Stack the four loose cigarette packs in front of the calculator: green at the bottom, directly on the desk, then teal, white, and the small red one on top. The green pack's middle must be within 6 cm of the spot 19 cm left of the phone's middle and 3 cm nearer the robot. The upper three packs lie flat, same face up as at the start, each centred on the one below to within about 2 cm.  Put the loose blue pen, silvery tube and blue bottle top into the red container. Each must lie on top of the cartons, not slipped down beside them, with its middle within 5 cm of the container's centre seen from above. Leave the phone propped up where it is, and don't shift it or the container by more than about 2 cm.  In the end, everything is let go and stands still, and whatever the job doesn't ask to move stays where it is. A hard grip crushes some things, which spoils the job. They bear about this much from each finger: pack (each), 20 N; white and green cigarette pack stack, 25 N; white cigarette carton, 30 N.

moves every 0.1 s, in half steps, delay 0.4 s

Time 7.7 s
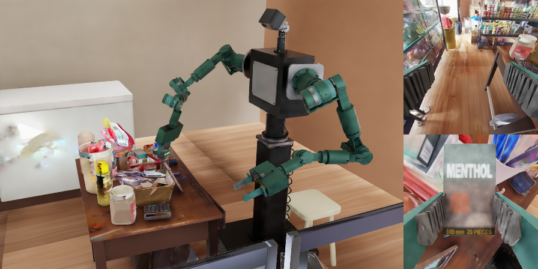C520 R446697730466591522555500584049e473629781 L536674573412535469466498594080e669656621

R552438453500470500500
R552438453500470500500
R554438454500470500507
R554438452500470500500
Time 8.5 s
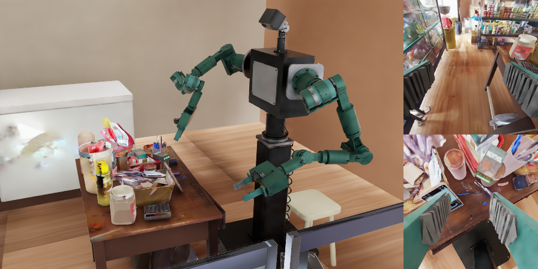C520 R469670710459591506514500599044e475618767 L536674573412535469466498594080e669656621

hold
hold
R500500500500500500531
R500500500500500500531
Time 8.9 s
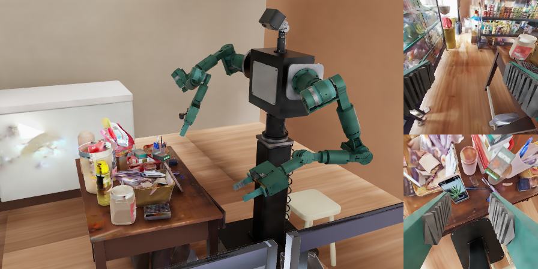C520 R474663705459591500503501600042e477614763 L536674573412535469466498594080e669656621

R500500500500500500522
R500500500500500500511
hold
hold
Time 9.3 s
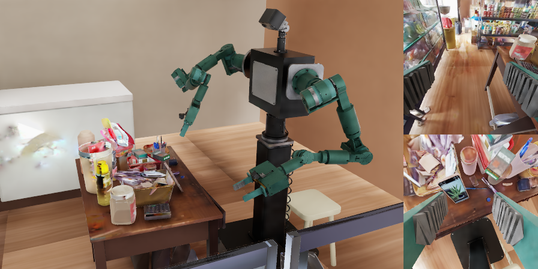C520 R474663705459591500503501600057e477614763 L536674573412535469466498594080e669656621

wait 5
R463534514499522497500e496520516
R377612565495572496500e490562556
R325674638500604500500e490590590
R365650646507582503500e495572575
R447566572506534500500e501530532
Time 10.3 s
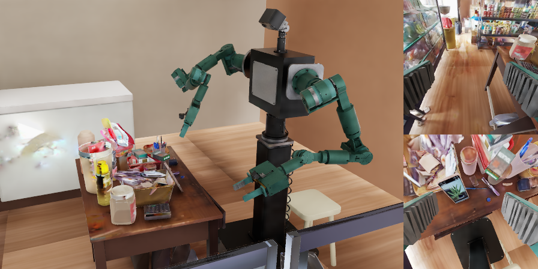C520 R473665705460591502506501600073e477616765 L536674573412535469466498594080e669656621

R492510510
hold
hold
hold
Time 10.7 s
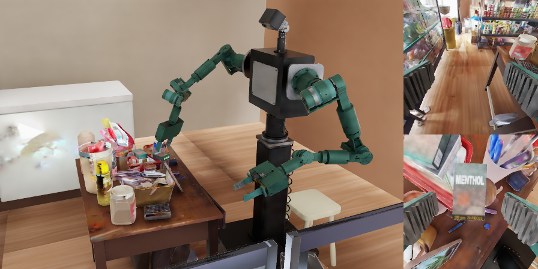C520 R446693729467591525560500580073e475629778 L536674573412535469466498594080e669656621

R500510500
R499516497
R499518497
R500516500
R500514500500502500500
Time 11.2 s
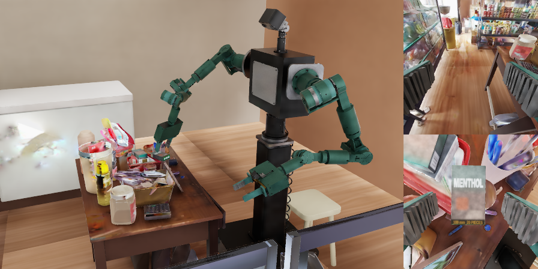C520 R445694729468591525561500579073e475630778 L536674573412535469466498594080e669656621

R500512500
R501510498
R500510500
R500510500
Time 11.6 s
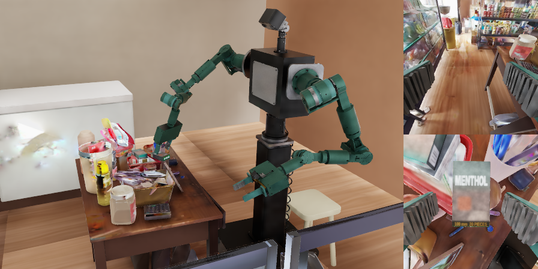C520 R445697728468591525561500579073e476631778 L536674573412535469466498594080e669656621

R500508500
R500508500
R500508500
R500506500
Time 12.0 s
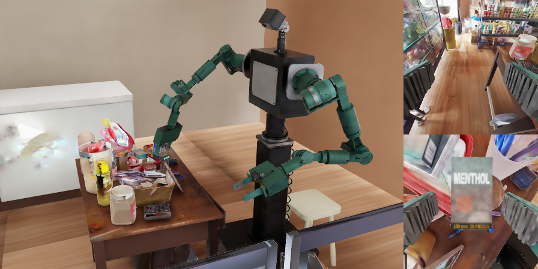C520 R445699728468591525562500579073e477631777 L536674573412535469466498594080e669656621

R500506500
R500506500
hold
R500502500500500500495
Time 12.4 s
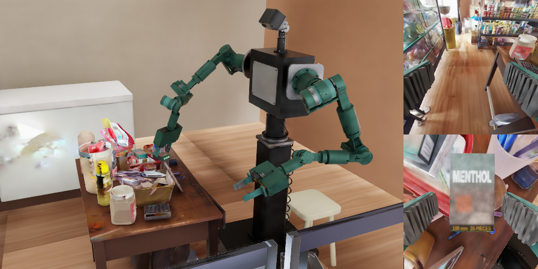C520 R445700728468591525562500579073e477632777 L536674573412535469466498594080e669656621

R500504500500500500495
R500506500500500500493
R500506500500500500493
R500504500500500500494
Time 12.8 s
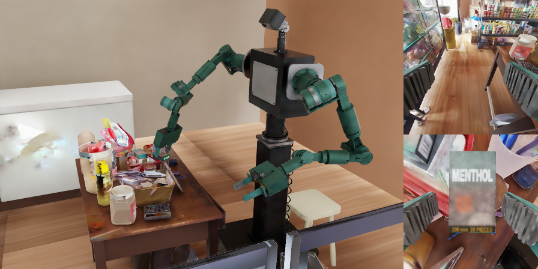C520 R445701728468591525562500579072e477632777 L536674573412535469466498594080e669656621

R500504500
R499506502500500500493
R500506500500500500495
R500504500500500500495
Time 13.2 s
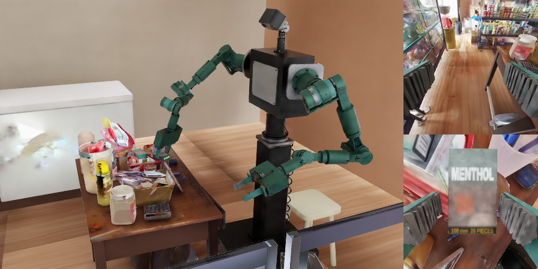C520 R445702728468591525562500579064e478633777 L536674573412535469466498594080e669656621

R500502500500500500493
R500502500500500500493
R500502500500500500493
R500500500500500500493
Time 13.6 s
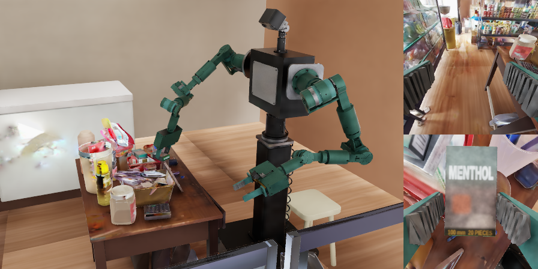C520 R445703728468591525562500579058e478633777 L536674573412535469466498594080e669656621

R500500500500500500495
hold
hold
hold
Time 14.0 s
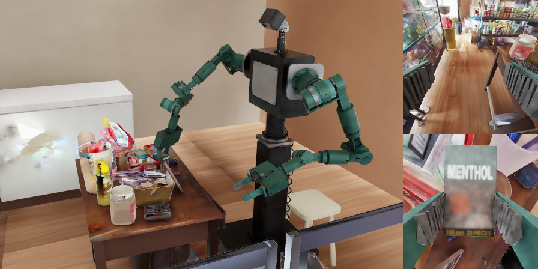C520 R445703728468591525562500579050e478633777 L536674573412535469466498594080e669656621

R500500500500500500507
hold
hold
hold
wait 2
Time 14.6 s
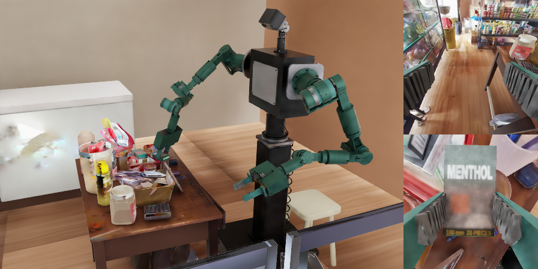C520 R445703728468591525562500579049e478633777 L536674573412535469466498594080e669656621

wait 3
R503494499
R503488499
R509472493
R515458488
R535442470499496502500
R555432454499494502500
R563434445500480500500
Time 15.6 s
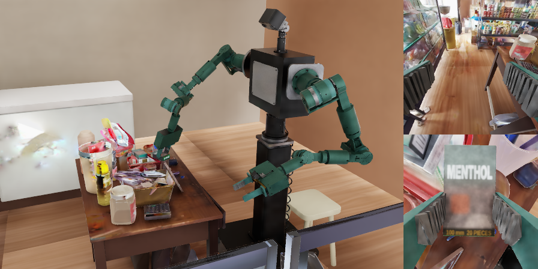C520 R445702728468591525562500579049e478633776 L536674573412535469466498594080e669656621

R565438441500468500500
R567440440500466500500
R567440440500466500500
R567438442500466500500
